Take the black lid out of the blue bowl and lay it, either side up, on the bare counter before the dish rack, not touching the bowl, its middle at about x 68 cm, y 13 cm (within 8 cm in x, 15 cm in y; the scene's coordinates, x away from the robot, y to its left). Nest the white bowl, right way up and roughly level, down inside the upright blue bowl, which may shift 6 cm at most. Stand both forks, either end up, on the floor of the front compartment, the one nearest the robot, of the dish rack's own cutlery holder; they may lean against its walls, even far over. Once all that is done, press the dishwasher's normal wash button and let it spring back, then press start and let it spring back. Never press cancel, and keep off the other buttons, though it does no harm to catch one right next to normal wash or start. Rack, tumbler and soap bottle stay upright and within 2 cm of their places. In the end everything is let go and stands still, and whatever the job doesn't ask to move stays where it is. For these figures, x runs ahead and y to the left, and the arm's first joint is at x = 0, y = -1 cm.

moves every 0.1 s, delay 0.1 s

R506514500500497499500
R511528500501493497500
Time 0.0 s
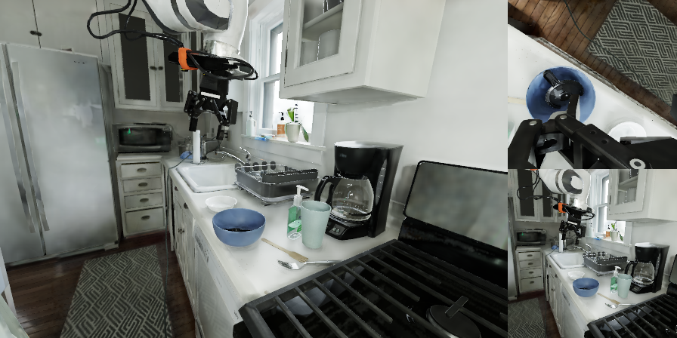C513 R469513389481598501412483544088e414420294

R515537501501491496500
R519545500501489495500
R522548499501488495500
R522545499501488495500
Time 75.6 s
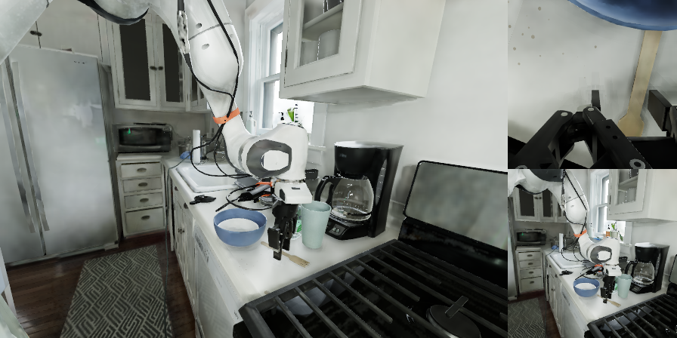C513 R524590381499600498555502583051e451445340

R505508507
R504508507
R504509507
R504507507
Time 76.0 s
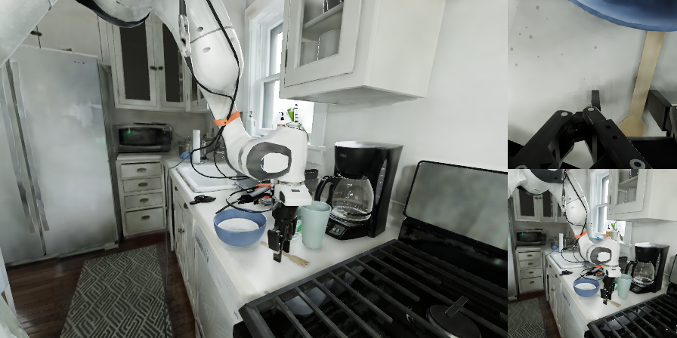C513 R524592381499600498555502583051e451445341

R505506507
R504506507
R504506507
R504506506
R504506506
R504506505
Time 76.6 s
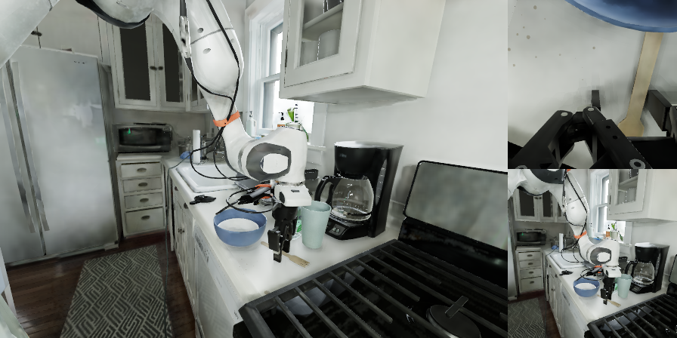C513 R525592382500600498555502584051e451446341

R503506504
R502506503
R501506502
R501505501
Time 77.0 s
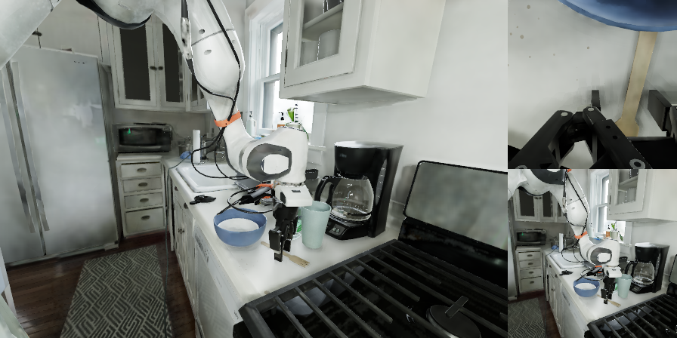C513 R525592382500600499555501584051e452446341

R500505500
R500505500
R500505500
R500505500
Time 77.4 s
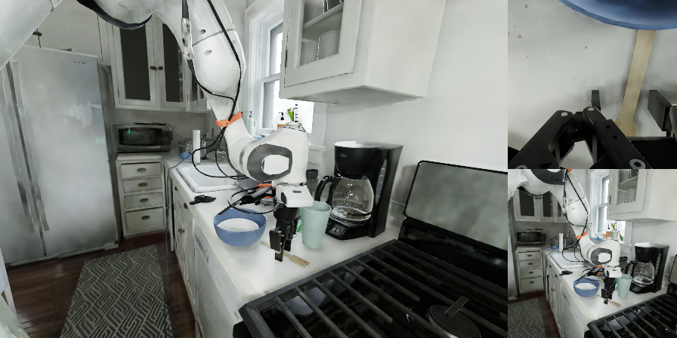C513 R526592383500600500555500584051e452446341

R499505500
R499505499
R499505499
R499505499
R499503499
R498500498
R498500498500500500460
R498500498500500500460
R498500497500500500460
R500500500500500500461
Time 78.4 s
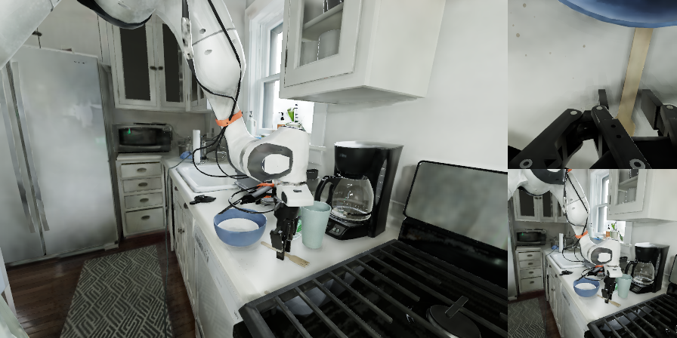C513 R526592383500600501555499584034e452446340

R500500500500500500471
R498497499500500500481
R498497500500500500487
R498497500500500500487
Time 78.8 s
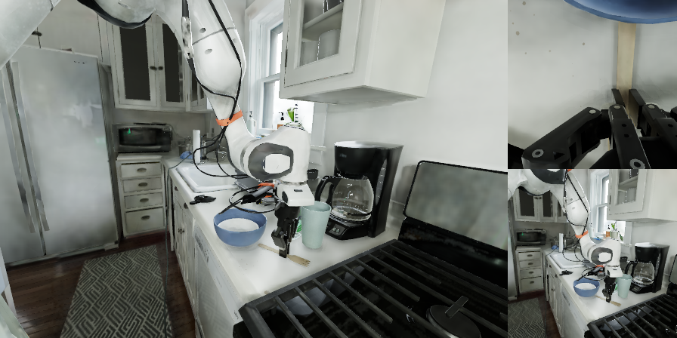C513 R527591383500600501555499584013e452446340

R502487488500493496487
R505476477500486493490
R506458467500480490490
R504441458499477489490
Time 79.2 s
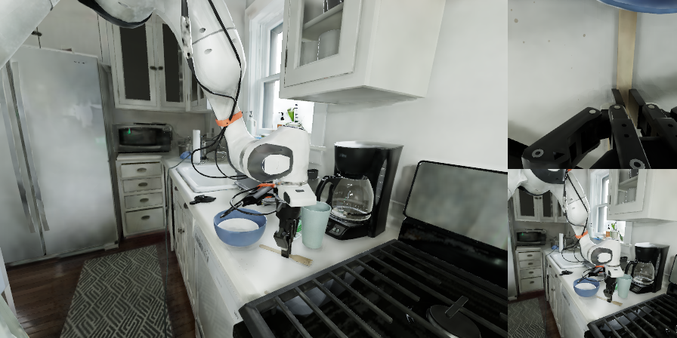C513 R529591382504600501548497587013e452445339

R497425460500477489490
R490436471501484493490
R484433475501484493490
R475439489500485494490
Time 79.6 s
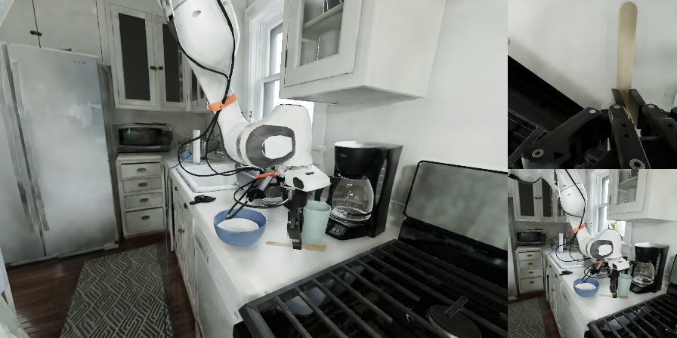C513 R533577373514599502530493595013e447437331

R468441499500486493490
R460450514500489495490
R455459523501493497490
R454467527500495498490
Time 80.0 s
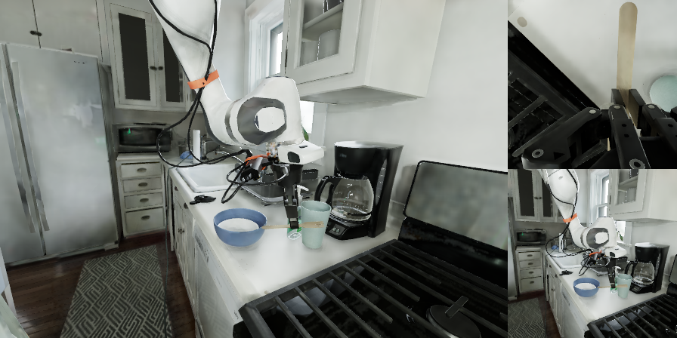C513 R529563376520598505515492598013e439429323

R464477515
R466479513
R466478514499500500490
R463475519498499500490
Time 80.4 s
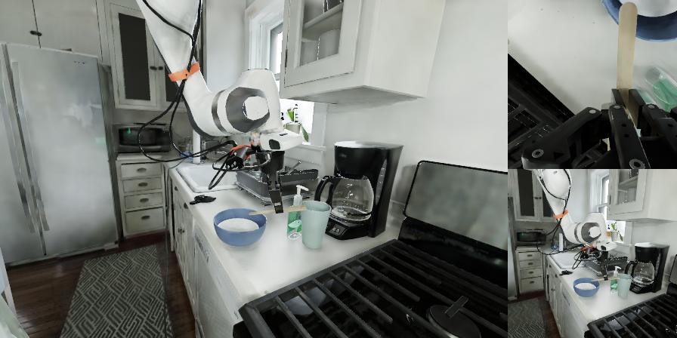C513 R521559385522597507510491599013e434427321

R468478513
R467476516498499500490
R468475517498499499490
R466473522
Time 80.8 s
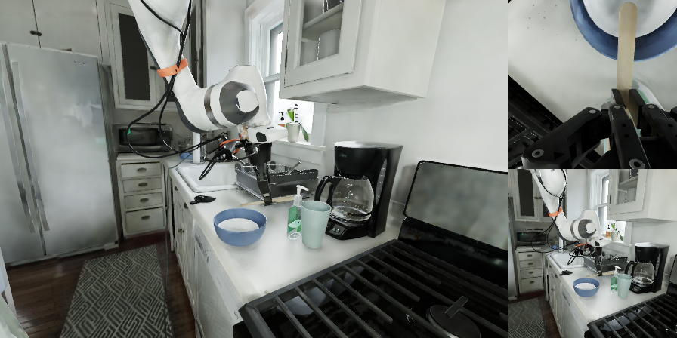C513 R513555393523597507507491599013e431426320

R472476516
R473475518498499499490
R476475520498497498490
R475474523498497497490
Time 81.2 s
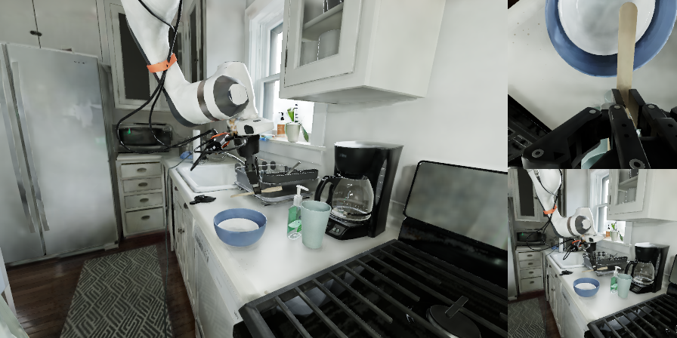C513 R506551402524597508504490599013e429425320

R476472528498495496490
R477471531498494496490
R481472527497494496490
R487472529497493495490
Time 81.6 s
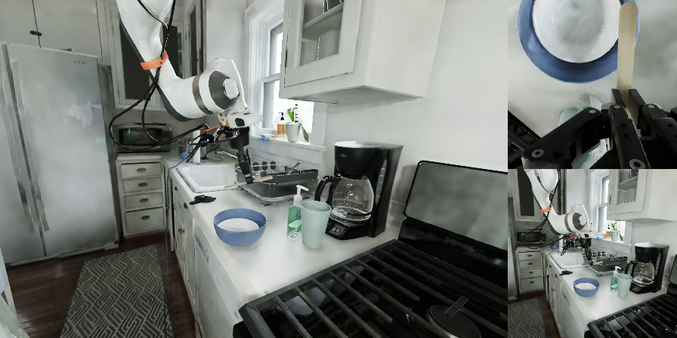C513 R499546413526596511496490599013e427425321

R491473531497492493490
R495477528497492493490
R499478531497490492490
R503478533497488492490
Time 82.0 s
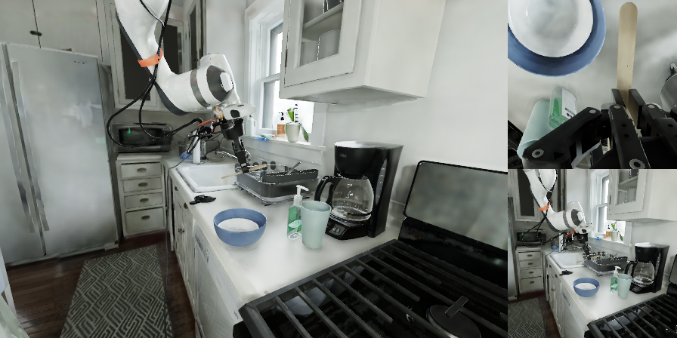C513 R496540424530594514486489598013e426426323

R505479530497488492490
R508478533497486491490
R510478535498484490490
R510479533498485490490
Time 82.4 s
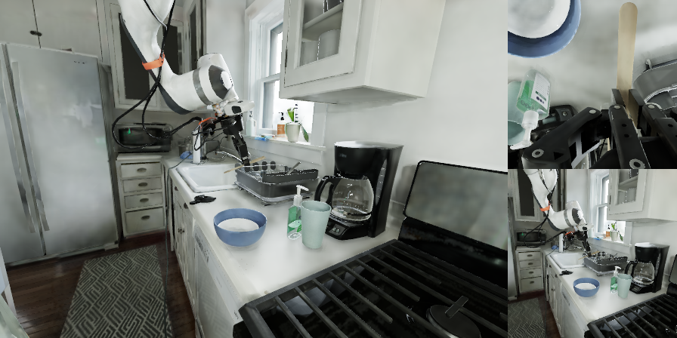C513 R496537435534592518473491596013e426428328

R511478537499484490490
R511478537499484490490
R511478536500485490490
R509481525500489492490
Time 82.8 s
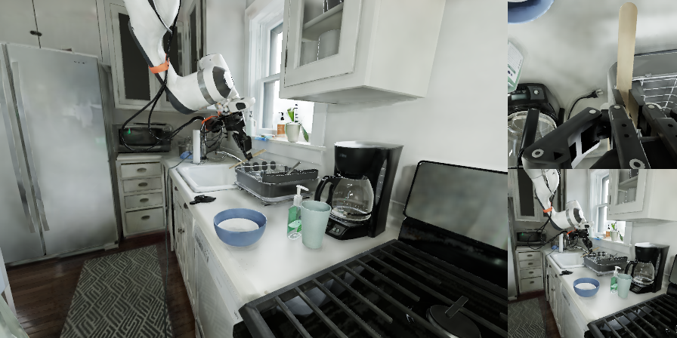C513 R498533446537590524457494590013e427430333

R508482521500491493490
R508483517499491493490
R507482516500492493490
R507483515500493494490
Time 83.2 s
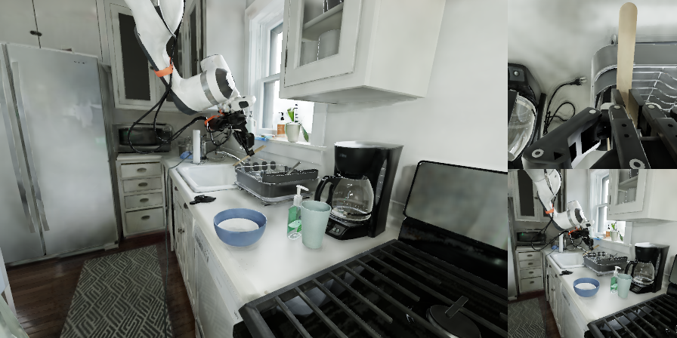C513 R500531453539588528448496585013e428432336

R506484512500494494490
R506485510500494495490
R506485508500495495490
R506486505500496496490
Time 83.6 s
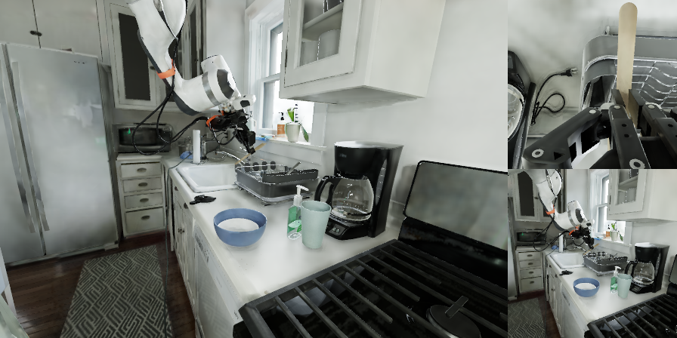C513 R500529457540587530444498583013e429433338

R506485505500497496490
R505485505500497496490
R505486504500498497490
R504487502500498497490
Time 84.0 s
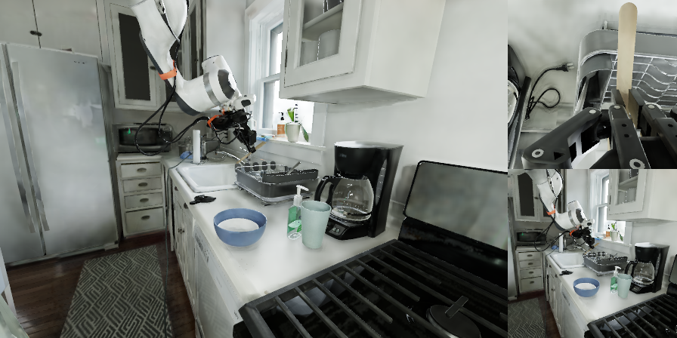C513 R501529460540586531441499580013e429434339

R504488500
R504488498
R503488498
R503487497
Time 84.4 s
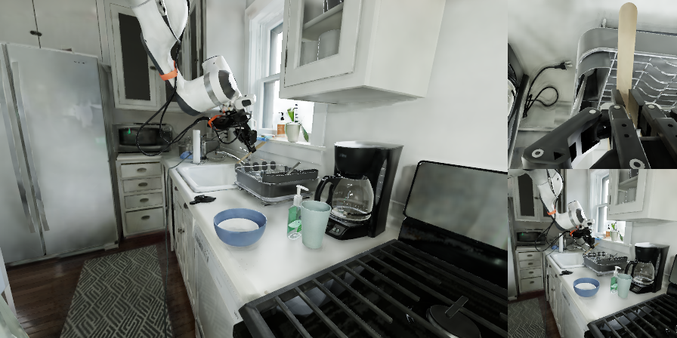C513 R501528460541586532440499580013e429434340

R502488497
R501491496
R500494495
R499496495
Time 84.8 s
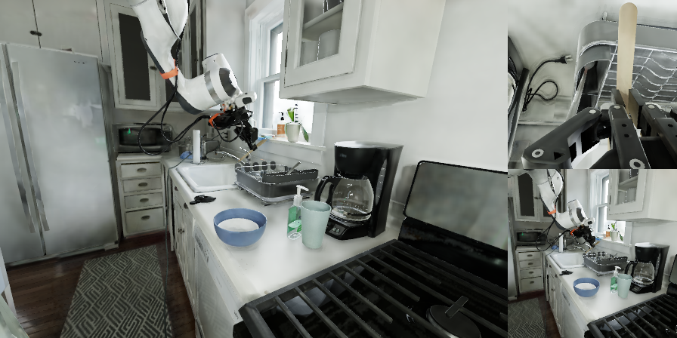C513 R502526461542585533439500579013e429434339

R498499495
R498501495
R498503495
R498503495
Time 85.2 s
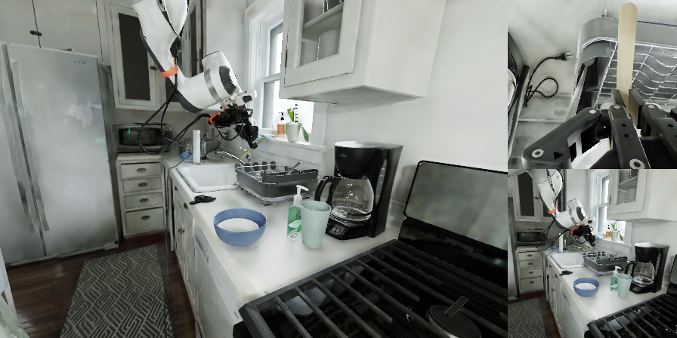C513 R503525461542584533439500579013e429434338

R498502496
R499501497
R499499499
hold
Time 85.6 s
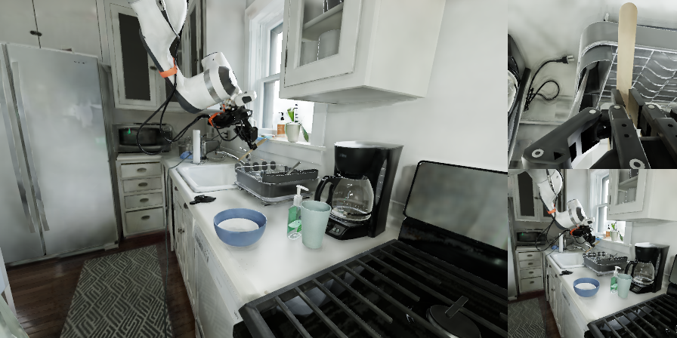C513 R502526460542585532439500579013e429434338

hold
hold
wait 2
R513501508503502495490
R527502515507504490490
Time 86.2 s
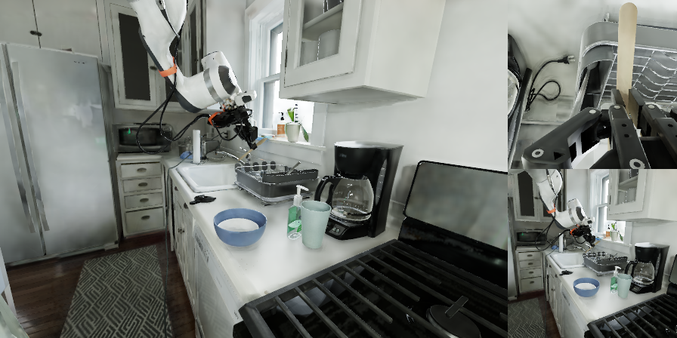C513 R502525459542585532440500580013e429433338

R532502518508504488490
R539505525511504486490
R543505531512504485490
R539504532511503486490
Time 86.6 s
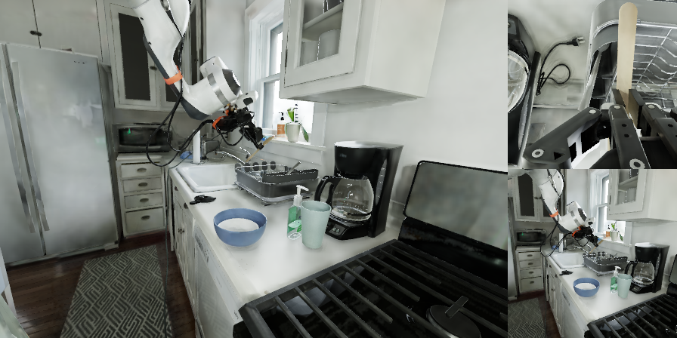C513 R510525460553578534445502583013e429435341

R541504535511503485490
R543503537512503484490
R538502535511502485490
R539503537511501484490
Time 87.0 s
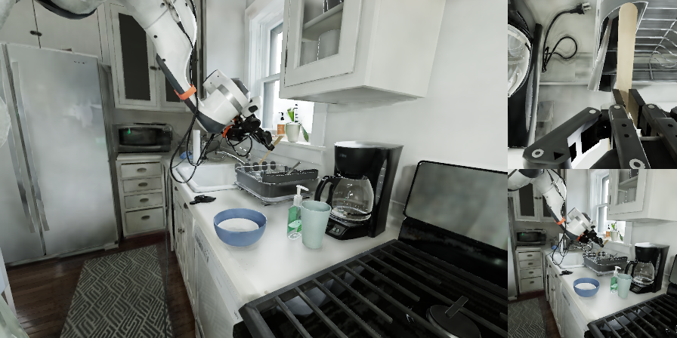C513 R522526465565566537450500587013e428442349

R541503539511501482490
R535502537509500484490
R523509534507499486490
R512516531505497489490
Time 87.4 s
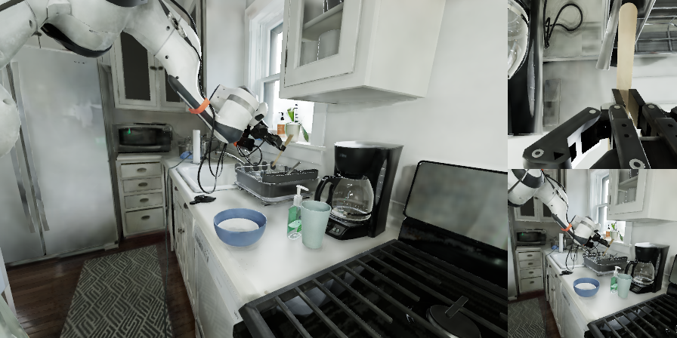C513 R534526469576553538456498590013e425452359

R501522525504496492490
R494527520502495495490
R490529516501495496490
R487530513500495497490
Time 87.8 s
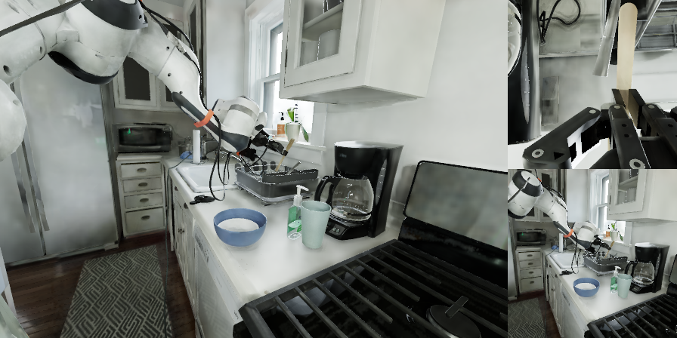C513 R536532472579547539457498590013e421461366

R485532510500495498490
R483532508500495498490
R483530506500495499490
R486522506500495499490
